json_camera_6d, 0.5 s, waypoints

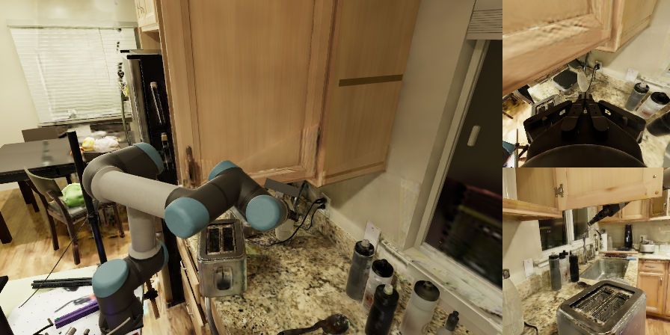R 94 132 871, 23 12 97, 92 29 -26, 1. Camera 919, 0 -91 -42
{"arm": {"position": [0.094, 0.132, 0.871], "rotation": [0.312, -0.949, 0.042, 0.921, 0.291, -0.258], "gripper": 0.001}}

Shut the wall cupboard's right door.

{"arm": {"position": [0.056, 0.040, 0.812], "rotation": [0.076, -0.982, 0.171, 0.992, 0.057, -0.114], "gripper": 0.000}}
